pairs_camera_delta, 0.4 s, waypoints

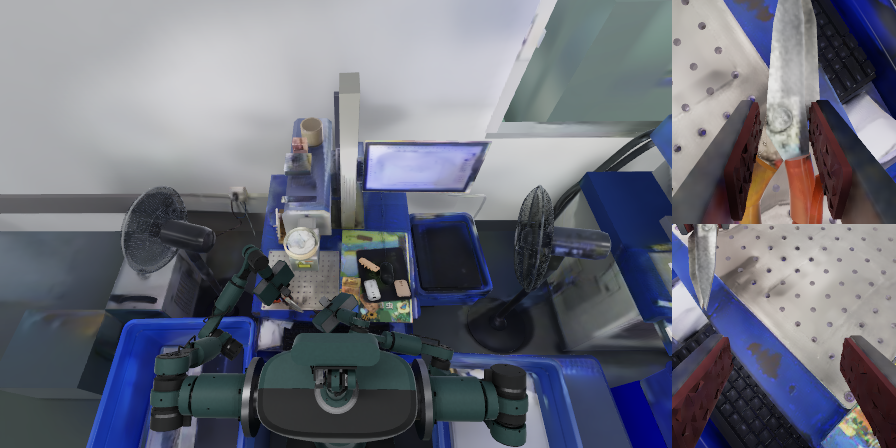R -52 306 1327, -46 3 89, 70 -60 39, 48. L -186 289 1374, 37 70 62, -56 69 -45, 21. Camera 1490, -2 -55 -83

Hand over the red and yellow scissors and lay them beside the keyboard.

R: position x=-79 y=+10 z=+0 rotation rx=+0.6 ry=-4.1 rz=-5.5 grip=-1 | L: position x=+1 y=+1 z=-2 rotation rx=+0.1 ry=+0.9 rz=+1.4 grip=-21
